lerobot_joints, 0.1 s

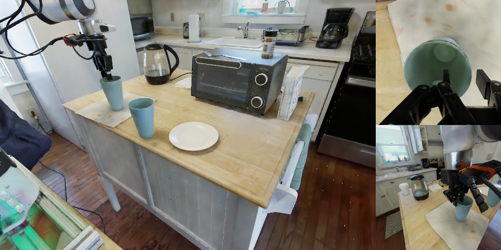R joints 8 13 17 -122 -13 129 42, 503 209 148, -2 -12 -99, 15 98 -12, 41. Camera 7 -549 404, 70 48 -53, 54 -84 -4
{"j1.pos": 7.9, "j2.pos": 12.6, "j3.pos": 16.8, "j4.pos": -122.3, "j5.pos": -12.9, "j6.pos": 129.1, "j7.pos": 42.2, "grip.pos": 46}

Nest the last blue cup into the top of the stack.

{"j1.pos": 8.4, "j2.pos": 12.7, "j3.pos": 16.5, "j4.pos": -122.0, "j5.pos": -12.9, "j6.pos": 128.8, "j7.pos": 42.4, "grip.pos": 45}
